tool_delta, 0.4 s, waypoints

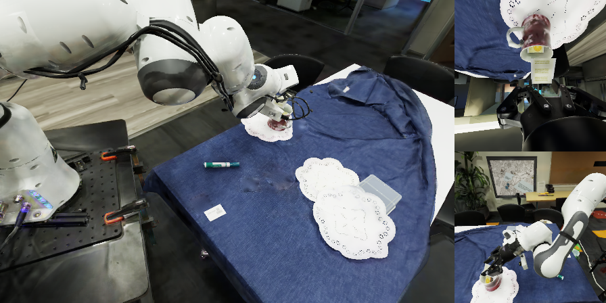R 273 504 844, 50 53 69, -81 -1 59, 56. Camera 677, 6 72 69, 100 -9 0

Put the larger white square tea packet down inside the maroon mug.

R490489515499490499460
